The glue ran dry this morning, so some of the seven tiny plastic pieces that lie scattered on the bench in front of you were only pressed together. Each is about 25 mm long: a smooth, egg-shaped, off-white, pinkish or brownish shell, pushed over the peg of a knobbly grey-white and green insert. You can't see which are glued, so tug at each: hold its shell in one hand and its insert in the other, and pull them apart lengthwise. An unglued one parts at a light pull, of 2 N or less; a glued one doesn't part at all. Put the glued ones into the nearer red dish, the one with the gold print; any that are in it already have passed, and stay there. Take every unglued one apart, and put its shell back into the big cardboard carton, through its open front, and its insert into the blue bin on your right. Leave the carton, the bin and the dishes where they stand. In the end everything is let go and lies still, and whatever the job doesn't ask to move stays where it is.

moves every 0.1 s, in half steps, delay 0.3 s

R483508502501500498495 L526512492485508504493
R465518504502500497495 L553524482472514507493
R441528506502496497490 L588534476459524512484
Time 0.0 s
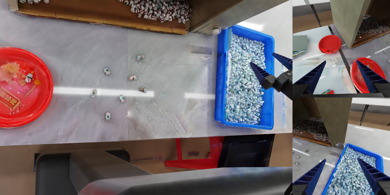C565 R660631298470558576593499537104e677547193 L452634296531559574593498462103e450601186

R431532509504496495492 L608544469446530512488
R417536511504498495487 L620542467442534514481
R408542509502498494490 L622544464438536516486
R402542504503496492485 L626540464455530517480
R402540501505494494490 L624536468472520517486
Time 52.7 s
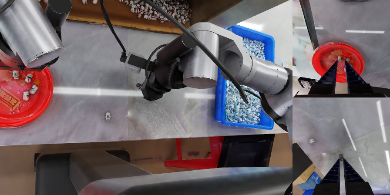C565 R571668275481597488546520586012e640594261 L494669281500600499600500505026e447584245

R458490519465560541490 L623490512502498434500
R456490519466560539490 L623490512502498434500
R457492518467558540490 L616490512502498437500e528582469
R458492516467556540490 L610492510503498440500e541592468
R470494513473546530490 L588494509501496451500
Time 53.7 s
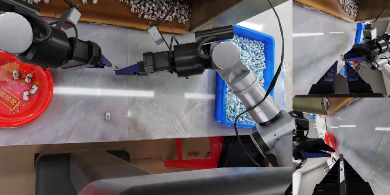C565 R551663282416554495554584503012e647609239 L546659286584554504554416503026e453604232

hold
hold
L516508499
L530518500
L528518499
L520514500
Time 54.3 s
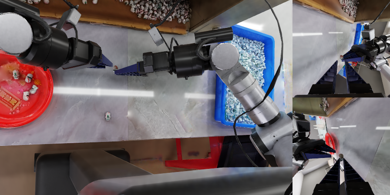C565 R551663283416554496554584503012e647609238 L547660286584554505554416503026e454605232

L514510501
L514510498
L508506499502502501474
L501502498500502500474
L500500500500500500488
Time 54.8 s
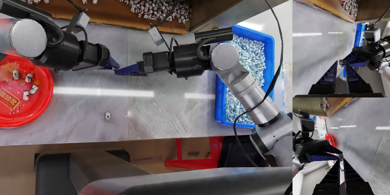C565 R551663283416554496554584503012e647609238 L553663286584554505553416503026e457607234

L500500500500500500488
L501500498500500500488
R500500497 L500500500
R501500496 L500500503
R500500493 L501500506
R500500493 L500500507
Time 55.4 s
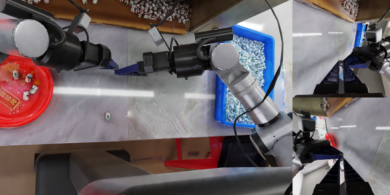C565 R551663283416554496554584503012e647609238 L553663286584554504554416503012e458608234

R499500494 L499500504
hold
hold
hold
hold
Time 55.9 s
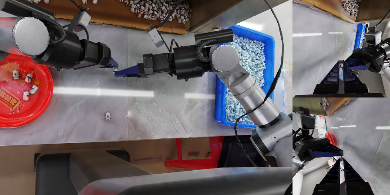C565 R551663281416554496554584503012e648609237 L553663287584554504554416503012e458608235

R501500496 L499500504
R500500493 L500500507
R524488491 L481488518
R549476491 L464478528
R585478496502500491490 L467492568507490528490
R608484499502498481490 L483508597513482552490
R623488502502500474490 L502500611522482561490
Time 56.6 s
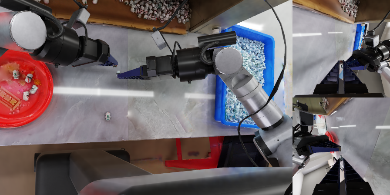C565 R556660280416555496555584502012e652606235 L550661291585553504553415503012e460605239

R626488504502500471490 L502508614520480567490
R628490503502500471490 L508508613520480567490
R626490504502500471490e537450480 L506514616520478567490e639480588
R629492501502500471490e532454481 L502528601516480562490e649488564
R631490505503500470490 L501540583512480554490
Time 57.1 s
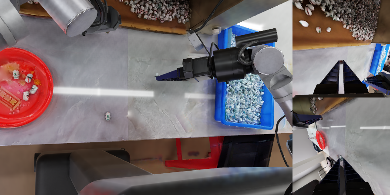C565 R588658280431573497573569504012e666592231 L546665320538588528590458510012e471595258

R632492504503500470490 L491542556509484542490
R631492505502500471490 L491534536507488530490
R634494505500500470490 L488520519504492515514
R632494506503500470490 L496504505502498504514
R634496505502500471490 L493500502502498501511
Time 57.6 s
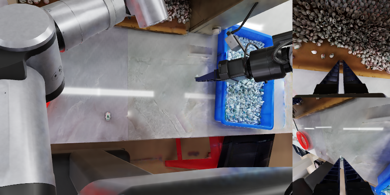C565 R622656281454589497589546505012e674579227 L547674338493591541598498521012e502592270

R633500502500502470490e507480490
R634504505501502468490e503488492 L498480486496502499500
R629506504502500471490 L498462469493504500500
R608530503501502476490 L504462438491508498500
R584554501500502477490 L511472406487510498500
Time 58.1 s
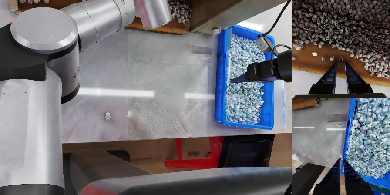C565 R658656282481598499598519506012e677571225 L546673337491591540598500522025e505592270

R548552499499500484490 L510492386482512497500
R526540502501500488490 L512504380482512497500
R510520503501500496514 L509510374484510498500
R500506500500500500514 L509510374484512498500
R499498504502500501511 L507510373482512497500
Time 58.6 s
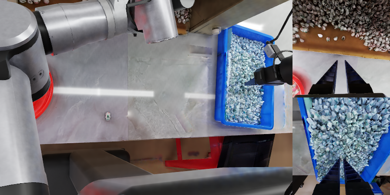C565 R678666282500600500600500505012e676573226 L547667314495596528599501514025e494593268

L506510375482510497500
R487476500500500507500 L506510375484512498500
R474454501499500514500 L506510375484512498500e488512489
R445446504500500523500 L506510378481510498500e492506494
R416448502498500529500 L505510386484512498500
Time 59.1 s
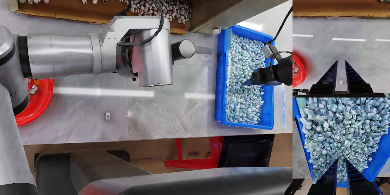C565 R676665282497600499600503505025e676573226 L549670281499599514600501505025e488599264

R420470500499498524500 L505508406488510499500
R435488504500498517500 L505506424490506500500
R462498501500500510500 L501502461496504499500e501492508
R486498502e498512499 L500500487e498484513
Re498510499 L498498503
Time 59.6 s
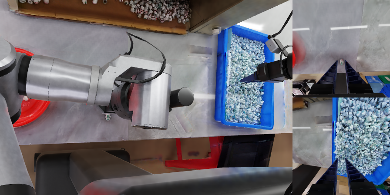C565 R660656283478597499597523505025e677570225 L550672255500600501600500497025e487602261

hold
hold
hold
hold
hold
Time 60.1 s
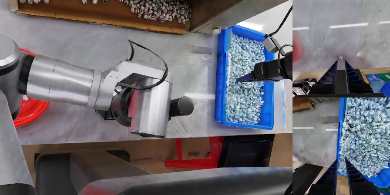C565 R658655283476597499597524505025e676573225 L550672253500600500600500496025e487602262

R476500499499500504500 L500516500
R450500500499500512500 L500532500500498500500
R417498501498498519500 L498530499
R398496503499500522500 L501522498e502490507
R382498502499498524500 L503516500e503486512
R376502502501498526500 L496514505
R374504501501500526500 L496510502500500500475
R374504501500500527500 L499504502500500500475
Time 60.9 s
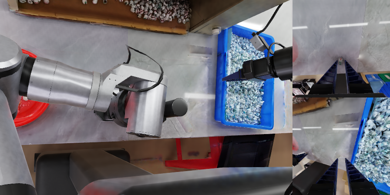C565 R636655283461592497592539504025e674579226 L551678253501600500600499496025e487602262

R374504501500498527500 L499502502500500500488
R376504502500498527500 L500502500500500500489
R376504502500498527500e458564513 L500474510500500500489e501476518
R374504501498500526500e452564511 L498446519500500500489e501462528
R377502501498500526500 L503444552503498472490
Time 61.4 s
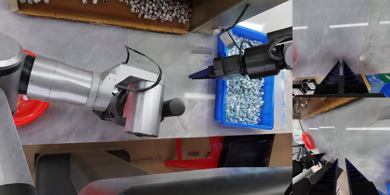C565 R604657283440580497580560504025e668591229 L551679253501600500600499496011e484600262

R379504502501500526500 L505456574502496444490
R383506503499500524500 L498470583500492430490
R387506501499500524500 L502476584500492423490
R410504503501500518500 L496484582499490427490e408506409
R459504502500500507500 L491494556500490460490e459514445
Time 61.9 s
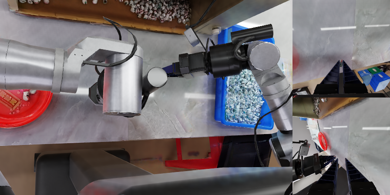C565 R571658282422563496563578503025e656605232 L552667266536593500593464497011e469593259

R465502504500500507500 L492498544498490466490
R475502504501500506500 L500492540499494464490
R489500502 L487500550500490467490
R501500506 L499492549501494461490
R499500504 L494500531500494477490
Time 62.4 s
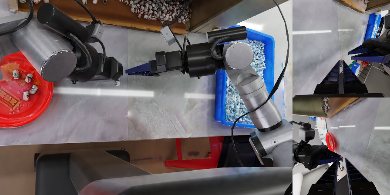C565 R556659282416554495554584503025e648611234 L552664280574568502568426501011e453595244

L493506512498496496490
hold
hold
hold
hold
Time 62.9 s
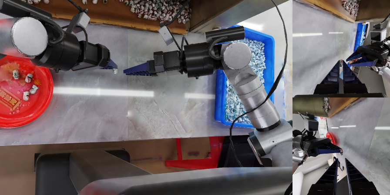C565 R556659283416554495554584503025e647612234 L552663286584554504554416502011e454600239

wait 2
R487508500
R473516500
R474516498
R481512498
R486510499
R487508498
R493504500500500500475
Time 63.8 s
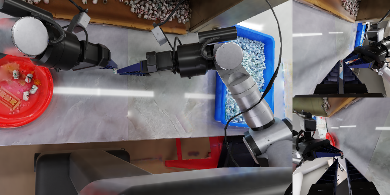C565 R552662283416554496554584503025e644613235 L552663286584554504554416502011e454600239

R498500499499500502475
R500500500499500502488
R500500500500500500488
R500498500500500500488
R501498498 L502498501
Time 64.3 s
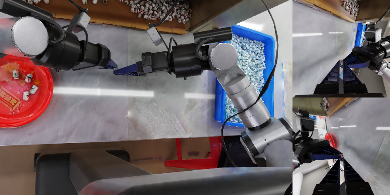C565 R550663283416554496554584503012e643614235 L552663286584554504554416502011e454600239

R501498496 L500500503
R500500493 L501500506
R500500490 L498500509
R499498492 L498500509
R499500492 L498500509
R498500493 L496500509
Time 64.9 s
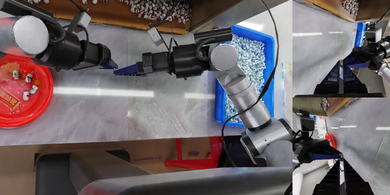C565 R550663282416554496554584503012e643614235 L553663286584554503554416503011e454600240

R498500493 L496500509
R498500493 L496500509
R498500493 L497500508
R498500493 L497500508
R498500493 L497500508
R498500493 L497500508
R498500493 L497500508
R498500493 L497500508
R498500493 L497500508
R498500493 L497500508
R498500496 L498500503
R498500499 L497500500
R497500500497500500514 L498500499
R499500502498500499514 L498500496
R516488502500500500511 L499500494
R535476506 L502500491
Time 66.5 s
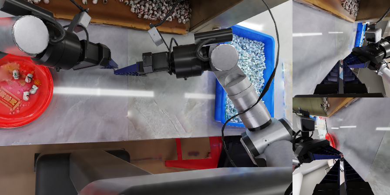C565 R550663283416554496554584503014e644613235 L552663287584554504554416502011e454600239

R551470508 L478490489
R557464507 L455480487
R554468508 L418488479498500513490
R547472507 L400496467497502528490
R525486506 L386504462498502536490
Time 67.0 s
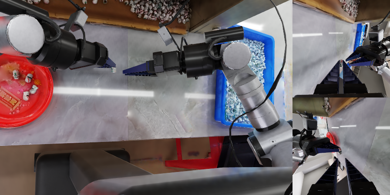C565 R559657282416554495554584503025e648611234 L547661287584554505554416502011e450596238

R508496506 L384508458497502538490
L381512456496502539490
L381512456496502539490e470436470
L381516456496502539490e477444470
L384520458496502539490
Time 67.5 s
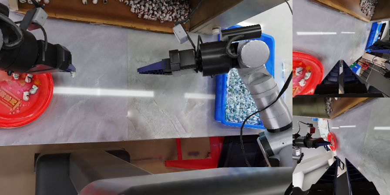C565 R564653283416554496554584503025e652608233 L516662280562578504578438504011e439579232

L409542465496502535490
L433562470496502529490
L462556474494502521490
L478544483496500515490
L494522491498500506516
